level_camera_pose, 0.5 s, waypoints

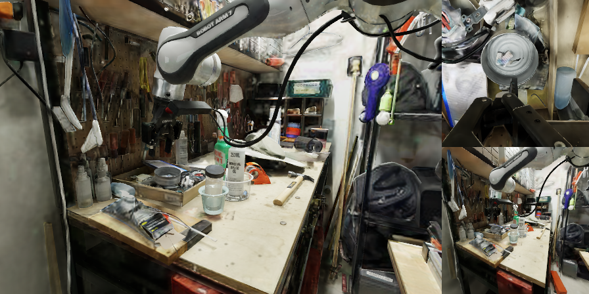R -186 147 669, -20 97 12, -54 -1 -84, 62. Camera 291, 0 19 98, 100 0 0
R454537417480597512446499416062

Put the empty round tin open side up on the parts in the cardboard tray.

R453537417480597512446499416062
